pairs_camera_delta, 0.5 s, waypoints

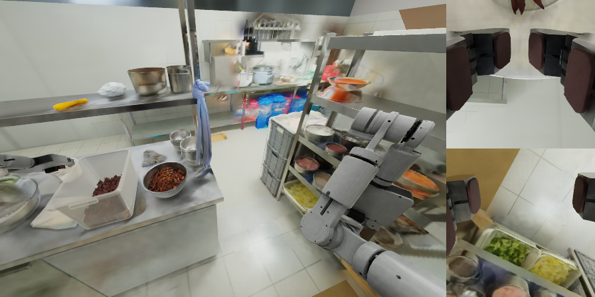R 457 330 605, 2 81 58, -75 -38 55, 101. L -960 104 935, -35 14 93, -89 27 -38, 29. Base. Camera 682, -1 -82 -58

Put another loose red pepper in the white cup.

R: position x=+0 y=+0 z=+0 rotation rx=+0.0 ry=+0.1 rz=+0.1 | L: position x=+4 y=-1 z=-6 rotation rx=+0.0 ry=-0.1 rz=-0.1 grip=-15 | base forward=+0 left=+0 turn_left=+0.1
